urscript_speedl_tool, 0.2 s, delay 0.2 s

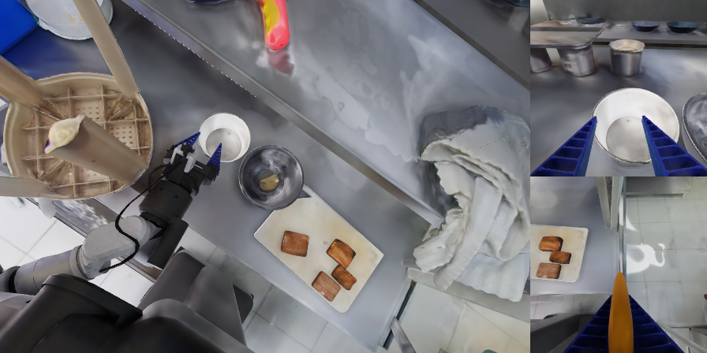R 460 510 -400, 35 77 53, 83 0 -55, 19. L -27 639 200, 43 26 87, 90 0 -44, 58. Camera 760, 18 97 17, 98 -18 0

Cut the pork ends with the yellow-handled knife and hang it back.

speedl(in_tool([0.014, -0.024, -0.135, 0.04, 0.35, -0.02]), a=5) # right
rq_move(255) # right
speedl(in_tool([0.000, 0.000, 0.000, 0.00, 0.00, 0.00]), a=5) # left
rq_move(110) # left
